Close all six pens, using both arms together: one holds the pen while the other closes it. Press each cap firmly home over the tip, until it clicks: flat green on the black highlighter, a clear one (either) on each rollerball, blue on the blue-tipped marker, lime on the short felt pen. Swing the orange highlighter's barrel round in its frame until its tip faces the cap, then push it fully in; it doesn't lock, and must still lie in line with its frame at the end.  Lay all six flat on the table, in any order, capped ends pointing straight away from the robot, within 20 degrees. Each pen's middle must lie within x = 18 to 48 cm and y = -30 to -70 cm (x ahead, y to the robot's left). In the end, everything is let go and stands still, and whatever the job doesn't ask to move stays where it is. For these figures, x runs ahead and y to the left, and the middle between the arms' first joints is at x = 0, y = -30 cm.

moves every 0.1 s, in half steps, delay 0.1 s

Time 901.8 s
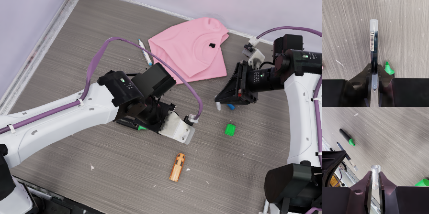C570 R534666316429569515568572492011 L494671298542591494456515412008

R412486468504478501490 L525446457533524469492
R425472474510482498490 L524450461532522471492
R428462471513482500490 L523454458532522471492
R428456471515482501490 L524456460532522469492
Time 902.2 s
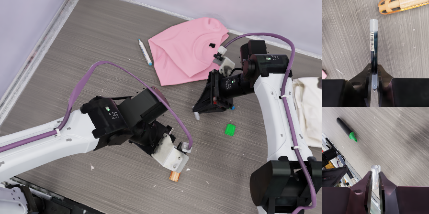C570 R519671310428569503569572496011 L495668287551586496448527419008

R432458469515482501490 L521460463530520470492
R429464462513480500490 L520458461532520469492
R427468458511480500490 L524456461531520468492
R434470458511482500490 L523460464531518468492
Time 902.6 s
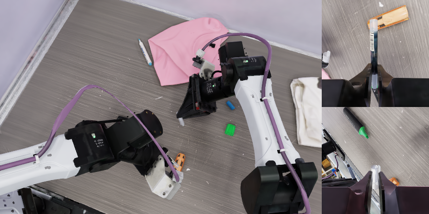C570 R507669305428569497569573505011 L496666277559581497442539428008

R434470452511480500490 L523460464528518466492
R438470452511482502490 L524460466528516465492
R443468455513482502490 L523460470528516465492
R461470469511488502490 L522460486523510470492
